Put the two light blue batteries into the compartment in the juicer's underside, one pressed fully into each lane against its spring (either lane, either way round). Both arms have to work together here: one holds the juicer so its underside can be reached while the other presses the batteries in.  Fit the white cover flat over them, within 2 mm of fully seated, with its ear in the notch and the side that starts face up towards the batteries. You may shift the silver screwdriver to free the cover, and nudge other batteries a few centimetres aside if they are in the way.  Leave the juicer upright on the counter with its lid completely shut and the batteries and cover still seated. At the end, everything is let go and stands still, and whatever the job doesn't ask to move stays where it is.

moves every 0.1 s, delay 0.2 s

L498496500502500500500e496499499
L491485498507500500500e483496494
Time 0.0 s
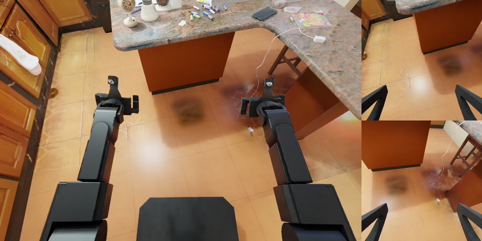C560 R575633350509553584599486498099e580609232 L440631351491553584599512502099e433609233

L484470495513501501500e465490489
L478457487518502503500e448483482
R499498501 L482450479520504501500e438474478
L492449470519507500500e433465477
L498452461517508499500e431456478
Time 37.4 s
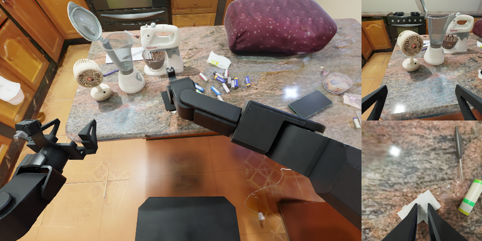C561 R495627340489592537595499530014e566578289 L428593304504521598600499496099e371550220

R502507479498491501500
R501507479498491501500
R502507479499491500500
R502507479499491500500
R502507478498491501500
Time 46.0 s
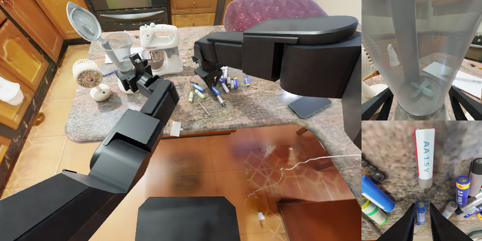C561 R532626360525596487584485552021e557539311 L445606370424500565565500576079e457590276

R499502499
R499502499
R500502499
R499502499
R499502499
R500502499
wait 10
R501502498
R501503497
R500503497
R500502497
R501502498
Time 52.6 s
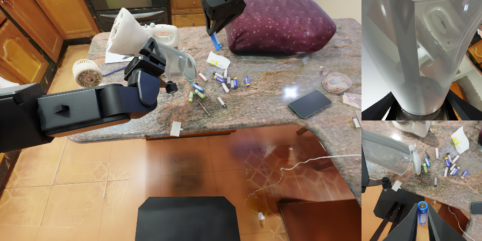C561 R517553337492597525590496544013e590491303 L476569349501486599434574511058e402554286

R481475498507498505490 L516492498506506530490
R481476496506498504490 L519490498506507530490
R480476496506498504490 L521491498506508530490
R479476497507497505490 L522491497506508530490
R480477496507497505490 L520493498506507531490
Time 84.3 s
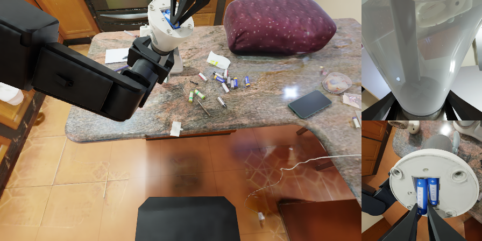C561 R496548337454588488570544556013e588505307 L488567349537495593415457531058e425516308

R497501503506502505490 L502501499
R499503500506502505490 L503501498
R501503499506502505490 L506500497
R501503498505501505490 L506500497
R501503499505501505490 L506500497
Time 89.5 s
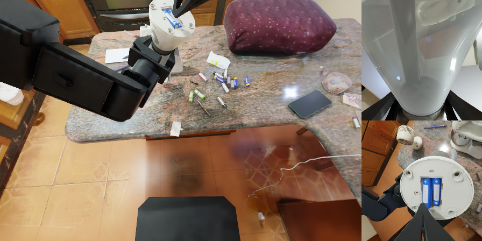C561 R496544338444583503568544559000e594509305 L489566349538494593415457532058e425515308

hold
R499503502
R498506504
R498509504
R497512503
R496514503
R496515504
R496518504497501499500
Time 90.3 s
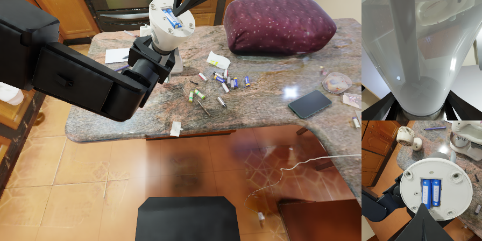C561 R496543338444583504567543561000e594509305 L489566349538494593415457532058e425515308

R495521503497501499500
R494522502497501499500
R494522501496500499500
R495519502497500499500
R496516502497501499500
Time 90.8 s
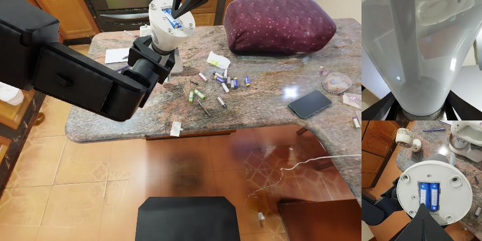C561 R495545339443582505567543561000e593510305 L489566349537494593415457532058e425515308

R497515501497501499500
R497515501497501499500
R497515501497501499500
R497515500497500499500
R497513500497500499500
R499509500
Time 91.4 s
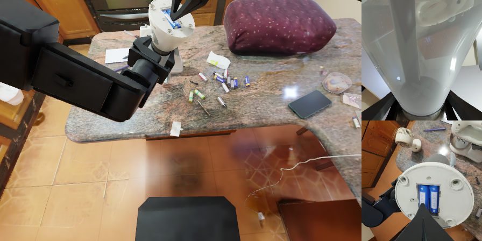C561 R495546339443582505567543561000e593511306 L488567349537495593416457532058e425515308

R499504500
R500504500 L502499500
R500504500 L502499500
R500504500 L502499500
R500503499
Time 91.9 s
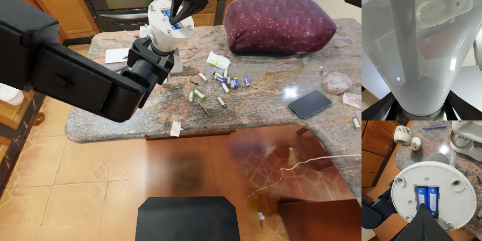C561 R494549340444583503567543560000e592512306 L488567349537495593416457532058e425516308

R500503500
R506490498
R511477495
R520469500
R526462508504500501500
R534473515506505504500
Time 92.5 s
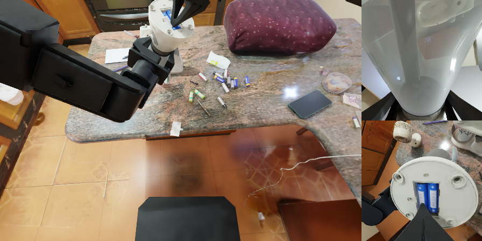C561 R496548338445584500568545558000e593511305 L488567349538495593415457532058e425516308

R536487520507510507500
R520509495510518511500 L497500502498499496490
R498525466512524515500e525554486 L494500503497499492490e481510492
R479534435512517515500e508574491 L489501504496498490490e475513489
R475530435515519517500 L484507503494497491490
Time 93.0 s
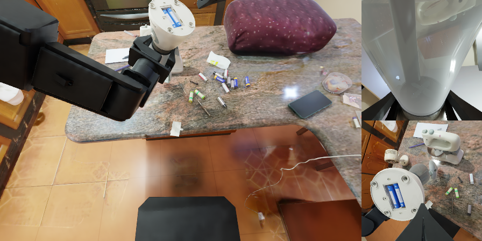C561 R510547346441577524578546543000e603516299 L489565349538493592414460533058e423516307

R475528437515519518500 L485508504493498491490
R472527440514517518500 L487505504495498490490
R477527451513519519500 L485504505496497491490e478515488
R482530458511520519500 L485506505495497491490
R488535463510522518500 L484507505495497491490
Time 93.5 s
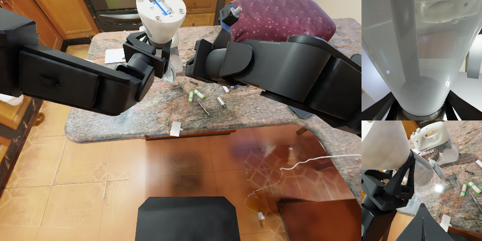C561 R503567327446554564581555521000e597556294 L487563351537493593409476535058e415519303

R490539467509523517500 L485505506495497491490
R489548469507524516500 L485503506496497491490
R492555475507526514500e467548399 L486505505496497492490
R494559477506526512500e465533404 L488508503496498496490
R497563479505528512500 L491508502498498499490
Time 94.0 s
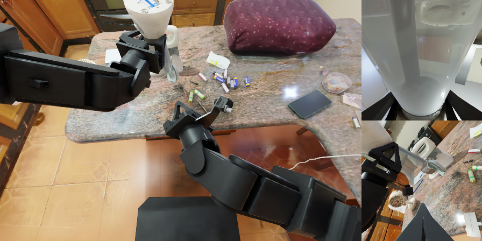C561 R497582310469519593563577505000e578598256 L483562353535493593406494534058e407523299

R501558489506525509500 L493508502
R501555494504520506500 L495507501
R505547502502514502500 L495507501
R506543507500509500500 L495507501
R509537512501505499500 L495505501
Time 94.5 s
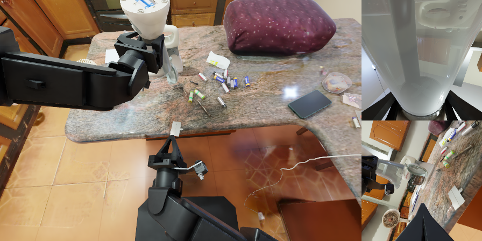C561 R492608297509501600541591495000e560608221 L481563353534494594406498534058e405524298

R509537515499503498500 L496504501
R510531517500503498500 L498503500
R510523521502503498500
R508510520502502499500
R508501517
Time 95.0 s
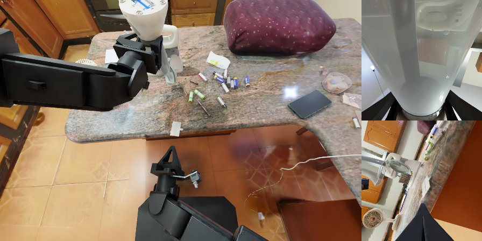C561 R492626297513502599540591493000e557608220 L480564354533494594406498533058e405524297

R508495514502503500500
R508494514502503500500
R507494514502502501500
R508494514503502501500
R506495512
R504498507
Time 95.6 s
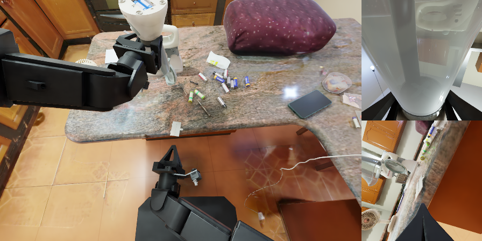C561 R493628299514502599541591492000e557608222 L480564354533494594405498533058e405524297

R503500502
R502501501
hold
R501500502501500506526
R501501503502500512526
R501503503502500513520
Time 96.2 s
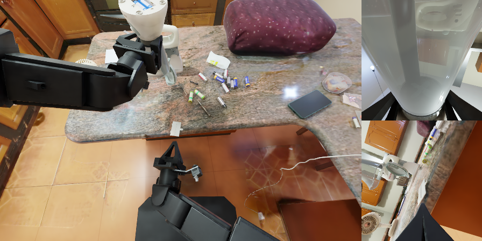C561 R494627302515500599538592494003e557608224 L480564354533494594405498533058e405524297

R501506503501500513500
R501506503501500514500
R501505504502500514500
R501505504502500511500
R499505504501500509500
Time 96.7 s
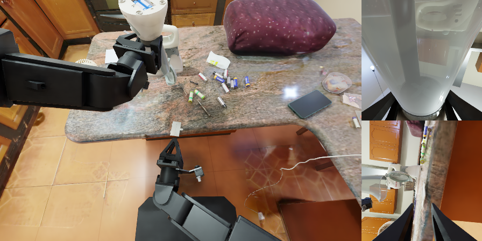C561 R494627303516500599512599498025e557608224 L480564354533494594405498533058e405524297

R498503505500500505500e500500511
R498502507e500500513
R496498508
R497502505
R498504503
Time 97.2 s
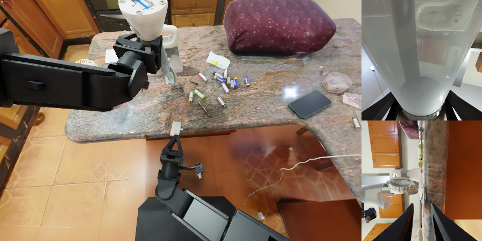C561 R495627307517500599499600500025e557608228 L480564354533494594405498533058e405524297

R499504506
R499502504e502500510
R498502501e502500508
R497502498
R499504496
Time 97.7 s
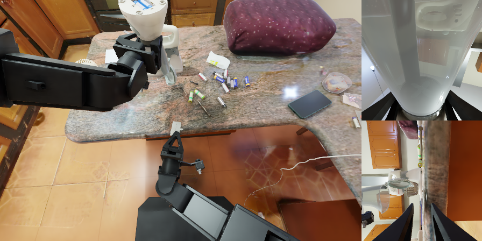C561 R495627309517501599499600500025e557608230 L480564354533494594405498533058e405524297

R499505496
R499505496
R500504498
R500503499
hold
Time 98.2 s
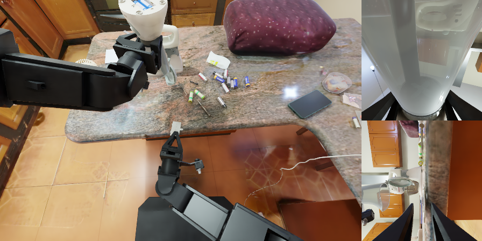C561 R495627309516500599500600500025e557607231 L480564354533494594405498533058e405524297

hold
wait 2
R500501500500500500475
R500501500500500500475
R500501500500500500488
hold
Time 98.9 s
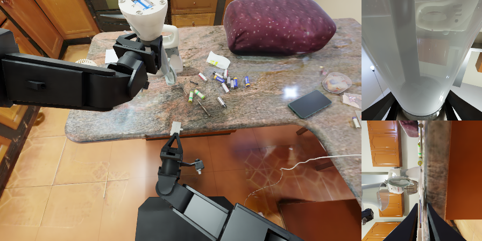C561 R495628309516500599500600500012e558607231 L480564354533494594405498533058e405524297

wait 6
R500495497
R499490494
R498482491
R498477490501500503500
R498467488501499499500
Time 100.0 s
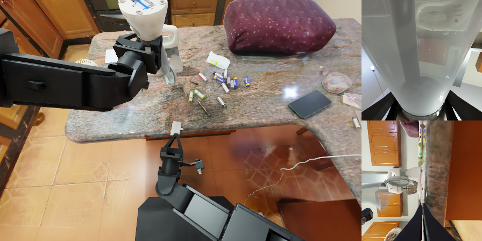C561 R495627309516501599502600499001e558607231 L480564354533494594405498533058e405524297

R500460488501498493500
R504449497504496485500
R506445504505494478500
R509442510506493476500
R509437516508492475500
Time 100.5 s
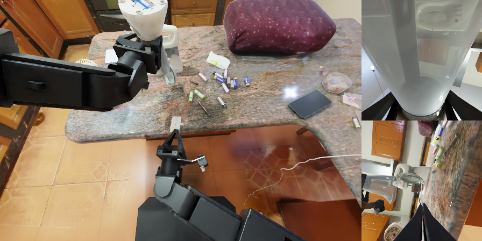C561 R496613306512499599526597498001e563607231 L480564354533494594405498533058e405524297

R508435516508492475500
R508437512508492475500e517488543
R507438511507491475500e517482552
R507441510506492475500
R506438510508491475500
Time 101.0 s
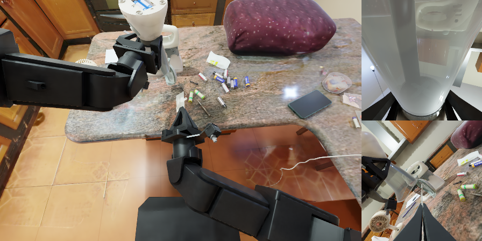C561 R500593313496492600570571509001e573603245 L480564354533494594405498533058e405524297

R504439509508490474500
R503441508508489473500
R501442507507488473500
R503459505502490471500
R507463510504492466500e526434536
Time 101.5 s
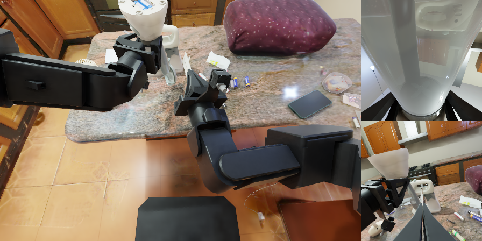C561 R505566321480489597594524523001e579580284 L480564354533494594405498533058e405524297

R509455520508494465500
R515453517507496472500
R507450509506492474500e530433511
R504447507508491473500e528427506
R496460505509491475500
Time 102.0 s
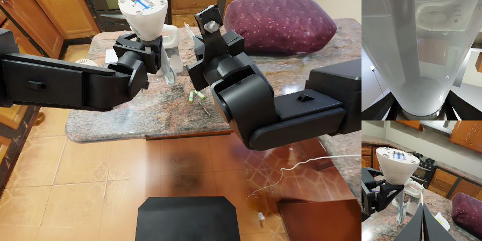C561 R507550327464505593588468535001e591548301 L480564354533494594405498533058e405524297

R488466505513489475500
R480482503512488474500
R481488506513489474500
R477492511514489474500
R474493512515489474500
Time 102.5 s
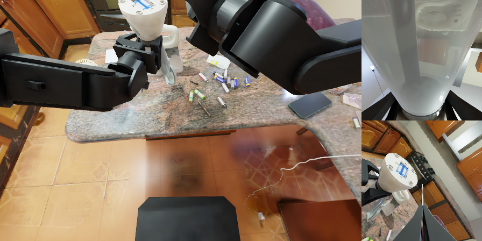C561 R502533331450512586547420538001e598514303 L480564354533494594405498533058e405524297

R470496510514489475500e477466504
R468497509513489476500e474469504
R473499511511492483500
R476500511509494488500
R480509512505496492500
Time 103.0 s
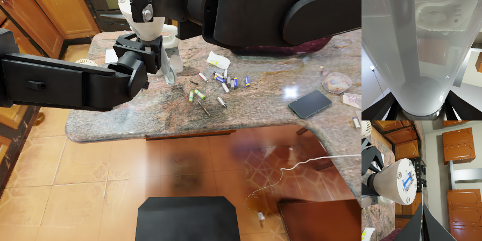C561 R490531337441518579500402522001e591496304 L480564354533494594405498533058e405524297

R482512513503498496500
R484514513
R485517511
R489516505
R492512499
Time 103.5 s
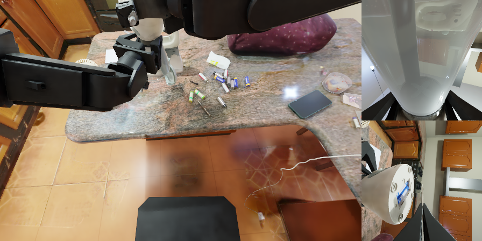C561 R483534344440517578489402513001e583492306 L480564354533494594405498533058e405524297

R494506496
R494506495
R494506495
R494506495
R495505496
R497503498
R499501499
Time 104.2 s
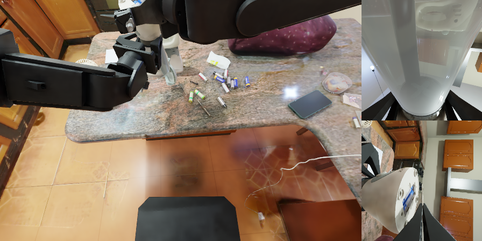C561 R481537345439518577488402514001e580494307 L480564354533494594405498533058e405524297

hold
R499501499
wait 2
R499503500
R499505500501499501500
R500507501502500501500
R502510503
R502511503501500500500
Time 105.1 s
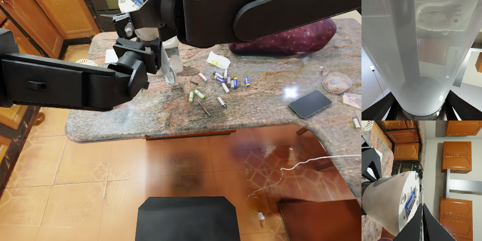C561 R480537344438516577490401513001e580496308 L480564354533494594405498533058e405524297

R501510502
R502512502501501500500
R502511502
R501510502
R501506501
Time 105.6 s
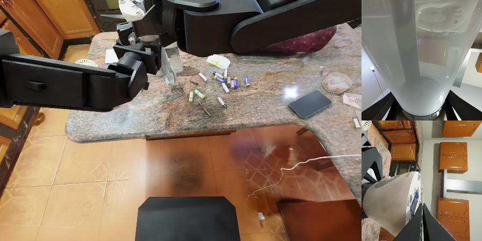C561 R480540344437512577492401509001e580499309 L480565353533495594405498533058e405524297

R500504500
R500504500e501505500
R500504500e501505500
R501503500
R501502500
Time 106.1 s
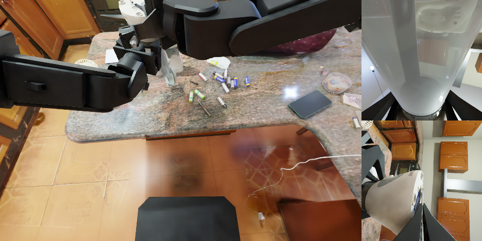C561 R480541345438513577491401509001e579500309 L480565353533495594405498532058e405525297

R501502500
hold
R501502500
R501502500
R501502500
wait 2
R500502499
R500501499500500500514
R500501499500500500508
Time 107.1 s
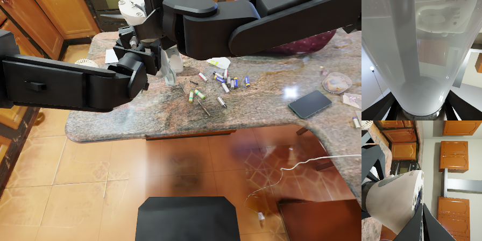C561 R480542345438513577491401510001e579501309 L480565353532495594405498532058e405525297

R500500500500500501505
hold
hold
hold
hold
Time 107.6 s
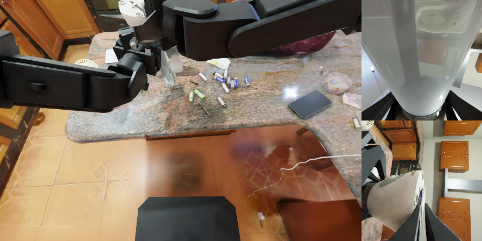C561 R480542345438513577492401510006e579502309 L480565353532495594405498532058e405525297

R502498497
R505496493
R507495490
R508494489
R507492492499499498500
R505491494497499496500
R504487497494500494500
R502484498492500493500
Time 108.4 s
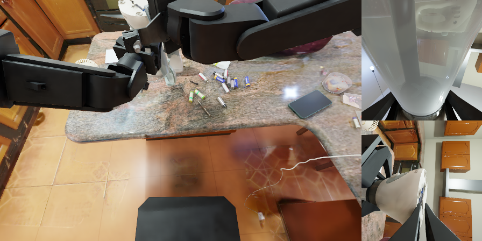C561 R483542342438516577490401513006e582500308 L480565353532495594405498532058e405524297

R502481500491500492500
R500478501492499492500
R499475504493500493500
R500474508493501493500
R498474510493501493500
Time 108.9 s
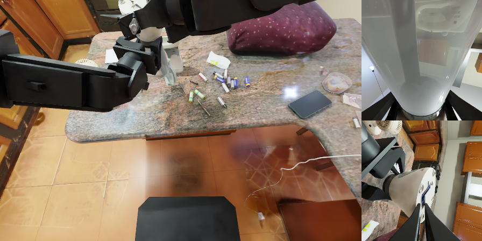C561 R484541340443543570474410534006e582488305 L480565353532495594405498532058e405524297

R496473509494501493500
R495474510494501493500
R496475511493501493500e488477491
R488479522497502496500e482488498
R479484531
